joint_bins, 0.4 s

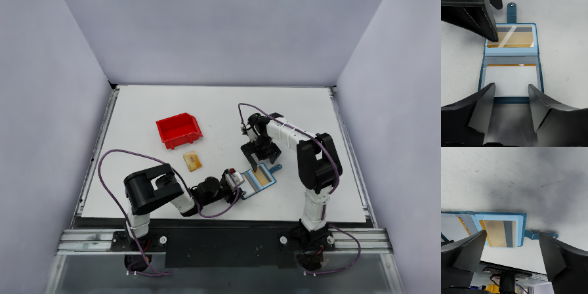R joints 24 113 81 -58 -1 -4, 297 -168 31, -1 2 -100, 47 -88 -3, 81. L joints -62 110 28 64 0 0, 203 -72 23, 46 -84 -30, -88 -48 0, 50. Camera -164 9 946, 51 0 -86, 0 -100 0

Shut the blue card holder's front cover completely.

128 127 127 129 129 129 217 128 128 128 128 128 128 135
